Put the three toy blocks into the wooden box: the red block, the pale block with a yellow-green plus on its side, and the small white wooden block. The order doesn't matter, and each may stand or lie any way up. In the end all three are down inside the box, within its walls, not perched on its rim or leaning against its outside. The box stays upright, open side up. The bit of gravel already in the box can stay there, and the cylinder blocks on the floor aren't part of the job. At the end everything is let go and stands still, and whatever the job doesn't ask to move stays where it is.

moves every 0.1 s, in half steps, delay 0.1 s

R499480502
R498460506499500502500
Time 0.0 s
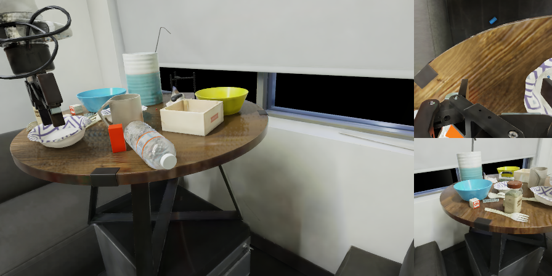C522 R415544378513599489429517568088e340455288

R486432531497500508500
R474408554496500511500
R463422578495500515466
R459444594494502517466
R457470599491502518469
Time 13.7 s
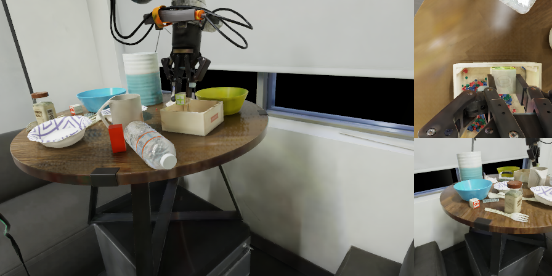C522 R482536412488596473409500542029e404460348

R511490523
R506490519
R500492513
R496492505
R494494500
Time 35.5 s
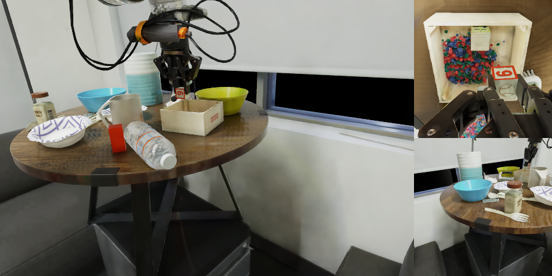C522 R480536425505599517409497541029e389449335

R549486507505500491490
R546482508505502491490
R543480511506502489490
R540478512506502489490
R538476512506502489490
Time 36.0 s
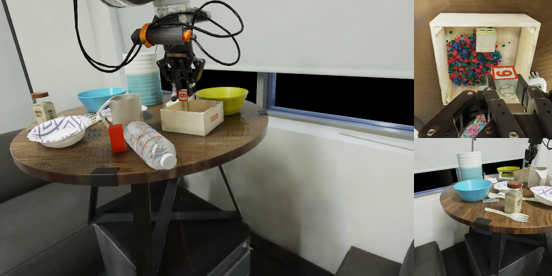C522 R482538425504599517408497540029e391450336

R536476511505502491490
R536476511505502491490
R531480507503502492490
R522488504502502494490
R512496502
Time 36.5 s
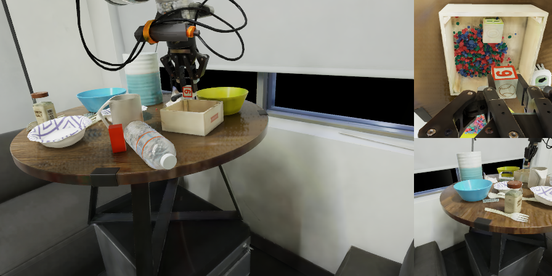C522 R486535426507598519409499541029e391450336

R504502501
hold
hold
hold
R501500496
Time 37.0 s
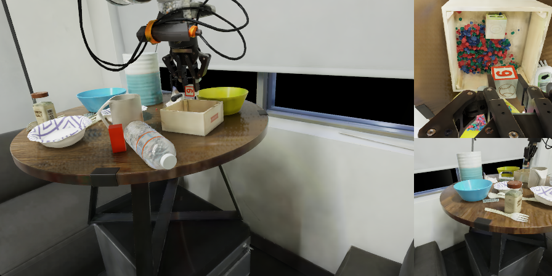C522 R487535426508598519409499541029e392450336

R501498496
hold
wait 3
R514516507
R531534515
R532556516
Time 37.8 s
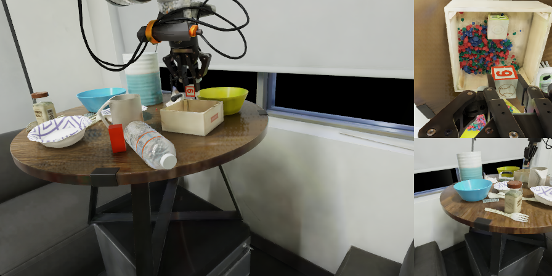C522 R488535426509598519409500541029e392450336

R528568517
R520568514
R512546509
R507536505
R504528501
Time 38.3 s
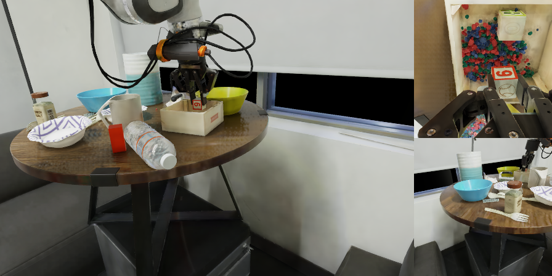C522 R491546428508598519409500542029e397453340

R500526500
R499526497
R497528497
R495528496
R496528494
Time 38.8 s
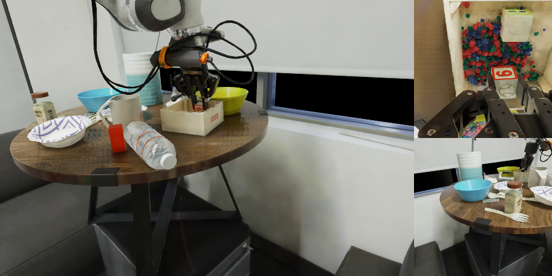C522 R492550429508598519409500542029e399454341

R496528494
R494522494
R494516494
R494510494
R494508494
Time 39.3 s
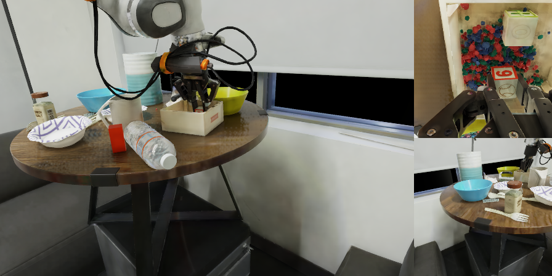C522 R492553429508598519409500542029e400455342

R494506494500496500514
R494506494500496500513
R496502494500496500513
R497500497500498500506
R497498497
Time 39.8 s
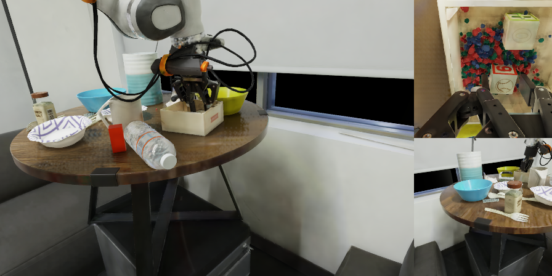C522 R492554429508598519409500541042e400455342

R496496499
R496496499
R496496499
R496496499
hold
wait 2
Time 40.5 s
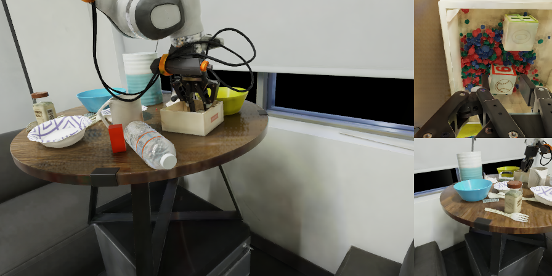C522 R492553428508598519409500541042e399455341

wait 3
R500486500
R500470500
R500444500
R500422500
R493394495497506503500
R489378490497512503500
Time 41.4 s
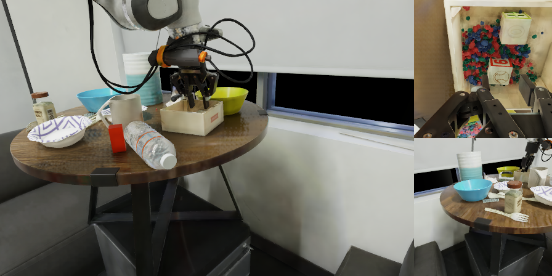C522 R491546428509598519409501540042e397453339

R464380465494526506516
R442390443492540510516
R430426430490542509513
R426460424489542507500
R422488421487540506500
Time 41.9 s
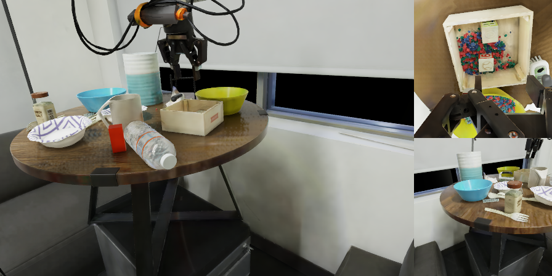C522 R484526421508598517416497554058e388448333

R442502438490530505500
R442504436490528505500
R439504433490530505500
R432502424490534505500
R445498440490528503500
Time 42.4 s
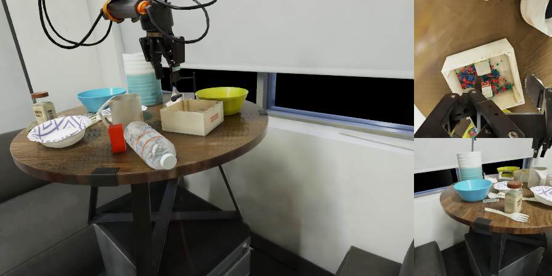C522 R472526411506599512427496568058e378445325

R443496439493530502500
R439494435492532504500
R433496427490534503500
R447496440491528501500
R446498438491528501500
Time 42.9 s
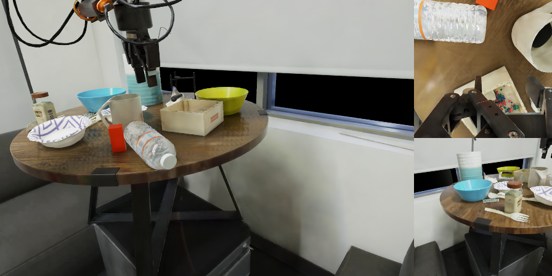C522 R461526400504600508439496579058e368444318

R442502436490530503500
R439506433490532503500
R451504442493528502500
R462512452494526500500
R472518460494524500500
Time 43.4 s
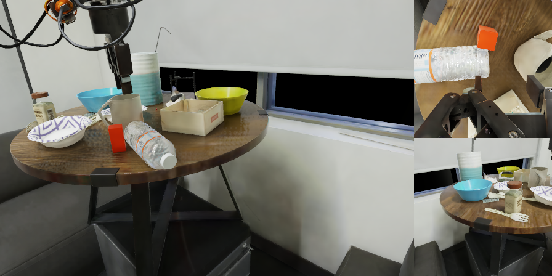C522 R451528391501600504452497588058e359445311

R480522467493522502500
R487522472494520500500
R493518478494518500500
R497512484494516498500
R500508487495514496500
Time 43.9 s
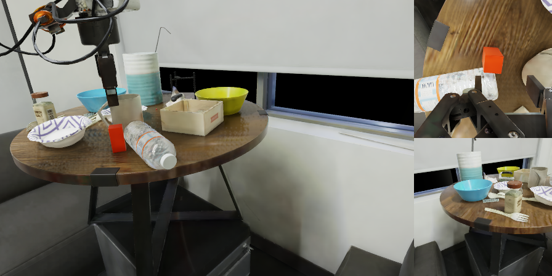C522 R445533386498600502461498592058e356445308

R502506490497514497500
R502504488498512495500
R503504491498512495500
R506500494498510495500
R508496496498508495500
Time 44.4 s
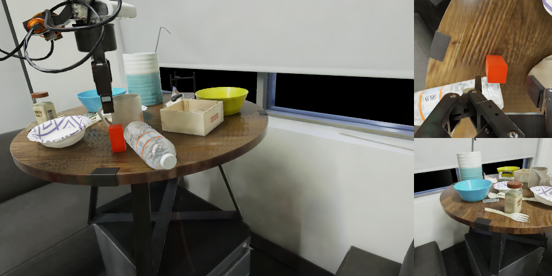C522 R443536384497600500465499594058e355445308

R511492498498508495500
R513490498498506495500
R513490498498506495500
R513490500498506495500
R513490500498504495500
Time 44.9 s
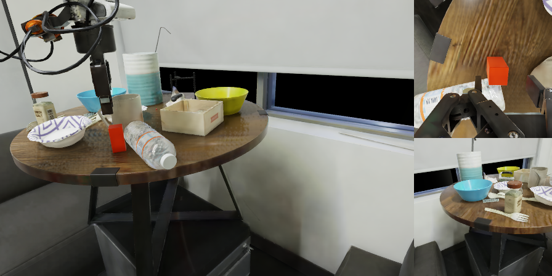C522 R443537383498600500466499594058e354446308

R510492502
R508492501
R506494502
R504496501
hold
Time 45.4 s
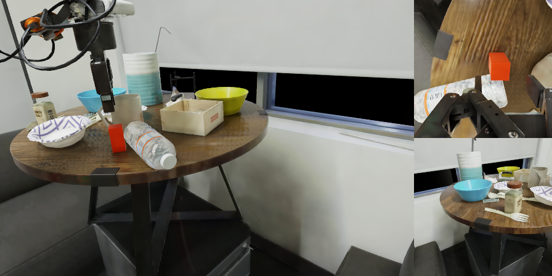C522 R445535383500600500468500595058e354446308

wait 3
R497526501
R497546501
R497560501
R499554502
R497550501
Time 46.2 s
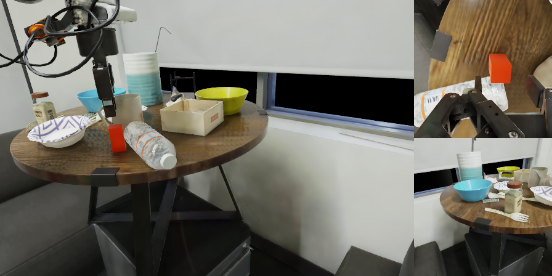C522 R445539383499600499468501595058e355445309

R498542499
R498540499
R498536499
R498534499
R498532499
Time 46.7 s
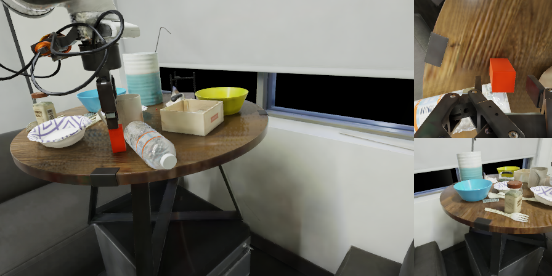C522 R445545384499600499468501595058e357445310

R498530499
R498530499
R498526499
R498520499
R498514499
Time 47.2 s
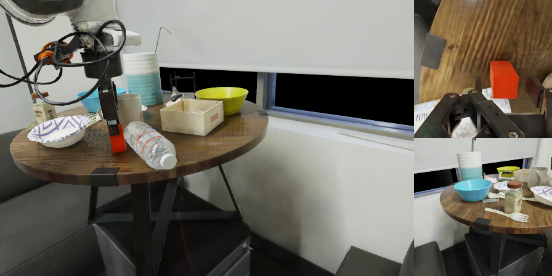C522 R445549384499600499467501595058e358445311

R498512499503500499460
R498510499503500497460
R496510499501500498460
R496506499501500498460
R496502499501500498464
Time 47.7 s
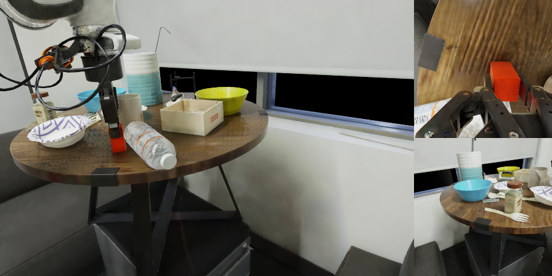C522 R445550384499600499467500595033e358445311

R498498499500500500471
R496500499500500500471
R496498499500500500471
hold
hold
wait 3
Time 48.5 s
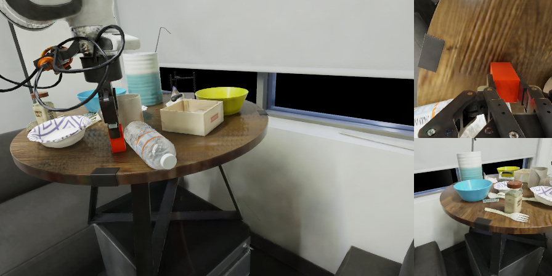C522 R444551384500600499468500595029e358445311

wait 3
R500484500
R500468500
R500442500
R500418500
R501390503
R503370503499504502490
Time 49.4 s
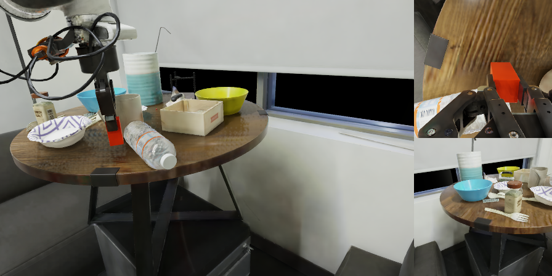C522 R444544383500600500468501595029e355445309

R519364524499516502490
R533364544501530503490
R551404565499534504490
R562446580498534506490
R572482588497532508490
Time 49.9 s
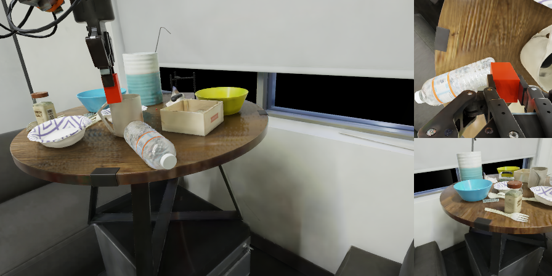C522 R447521387503600501481499598029e354446308

R565502568497522509490
R569508568497522509490
R572504571497524508490
R578500579498528506490
R563500566496522505490
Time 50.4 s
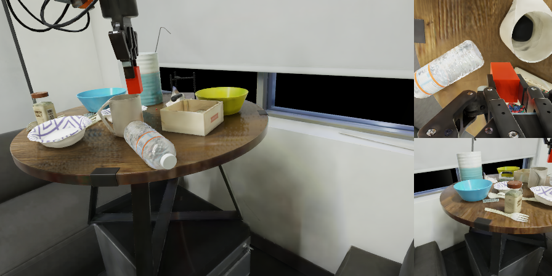C522 R456520400502600501498499600029e366444318

R565502568496522505490
R568502570497524508490
R576502579497528508490
R564504564497520508490
R565510566497522508490
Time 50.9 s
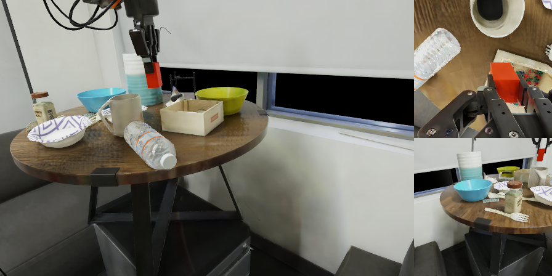C522 R465519411502600501513499599029e377445326

R568514571497524508490
R568514576496526505490
R559514566496520505490
R550528556496518505490
R539538544497516508490
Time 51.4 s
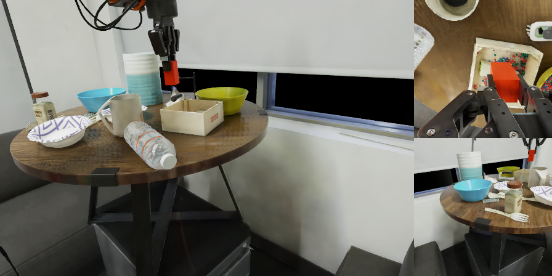C522 R474520422502600501528498596029e388449335

R532542535497514508490
R528540529498512506490
R525536526499510504490
R523532523499508504490
R523530523499508502490
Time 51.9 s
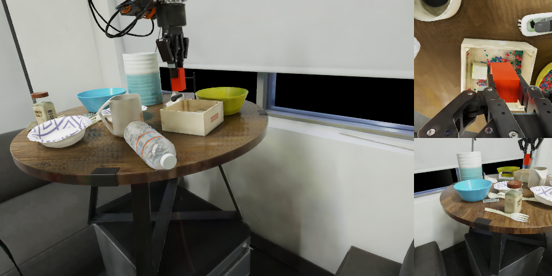C522 R477525426500600500536500593029e394452339

R523530523499508502490
R523530523499506502490
R524530522499506502490
R523524519
R522520516
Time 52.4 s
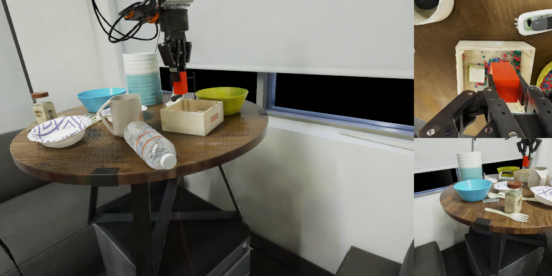C522 R478528427500600500540500592029e395453341

R520516516
R518516515
R517516512
R515516512
R512512509
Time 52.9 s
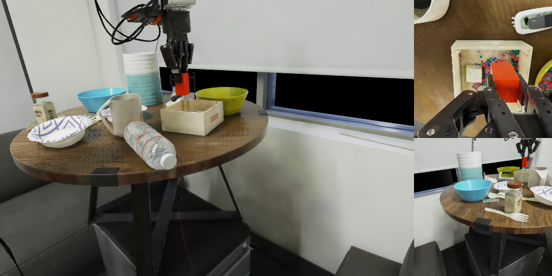C522 R480529429499600500541500591029e397454342

R507506505
hold
R499496497
R497494497
R495496496
